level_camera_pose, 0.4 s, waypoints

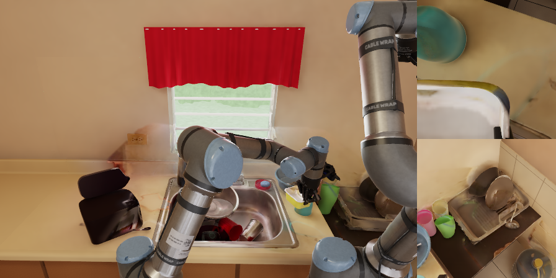R 644 163 917, 38 82 43, 75 0 -66, 87. L 417 710 962, 6 98 21, 36 17 -92, 4. Camera 875, 0 40 92, 100 0 0
R661541479538582543575500434087 L604677491506598521536517408004

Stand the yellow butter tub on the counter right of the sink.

R661541479538582542575500434087 L623703470507597521535518408000
